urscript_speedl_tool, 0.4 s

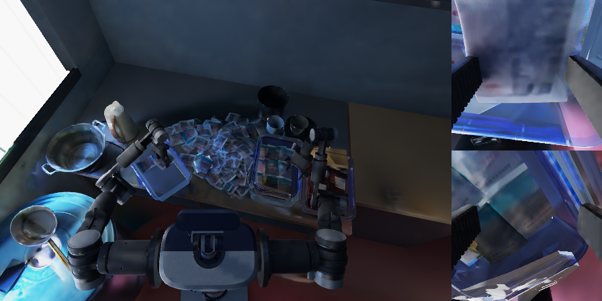R 386 1205 584, -2 100 -7, 69 -3 -72, 74. L -315 1244 669, -4 100 -2, 73 1 -68, 64. Camera 1410, 2 86 52, 100 -2 0

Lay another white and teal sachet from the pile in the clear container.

speedl(in_tool([0.000, 0.000, 0.000, 0.00, 0.00, 0.00]), a=5) # right
rq_move(4) # right
speedl(in_tool([-0.158, -0.166, 0.104, -0.01, -0.11, 0.35]), a=5) # left
rq_move(53) # left
